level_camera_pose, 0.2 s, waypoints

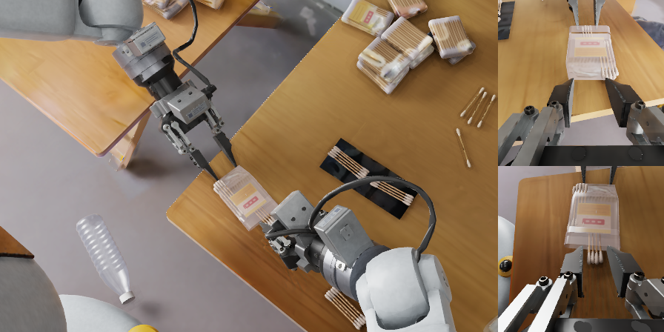R 32 959 310, -48 71 51, 73 0 69, 27. L -41 966 398, 56 49 -67, -77 0 -64, 36. Camera 974, 0 92 38, 100 0 0
R508740328452571551573500569027 L490742349556549433423500436036

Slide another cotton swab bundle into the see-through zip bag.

R509741326446561558573500568027
